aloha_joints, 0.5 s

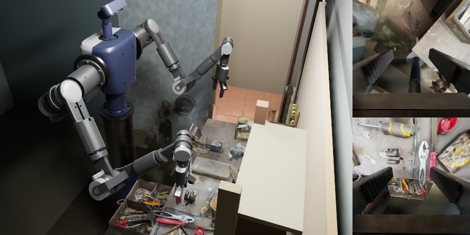R joints -53 69 82 -95 34 129 13, 481 -346 121, -5 9 -99, 4 -99 -9, 75. L joints -129 -104 90 -102 24 146 -33, 443 429 182, -11 5 -99, 67 -73 -11, 74. Camera 782 -1242 1161, -28 78 -56, 94 34 0
[-2.251, -1.812, 1.564, -1.782, 0.413, 2.548, -0.572, 0.99, -0.933, 1.211, 1.437, -1.654, 0.599, 2.255, 0.227, 1.00]

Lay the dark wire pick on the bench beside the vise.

[-2.251, -1.812, 1.564, -1.782, 0.413, 2.548, -0.572, 0.99, -0.687, 1.551, 1.066, -1.182, 0.572, 1.961, 0.295, 1.00]
